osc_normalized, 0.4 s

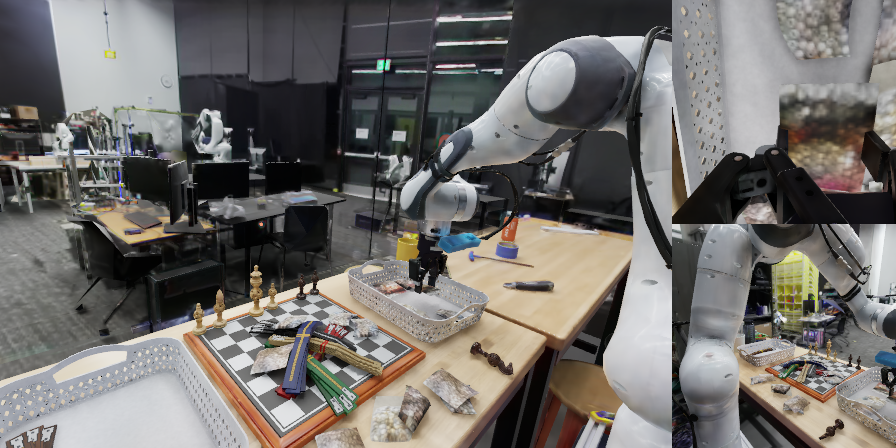R 496 -285 56, -2 2 -100, 12 99 1, 51. Camera 58 498 443, 70 -67 -24, -68 -73 6

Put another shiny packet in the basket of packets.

[-0.002, 0.006, -0.116, 0.002, -0.005, -0.012, -0.63]
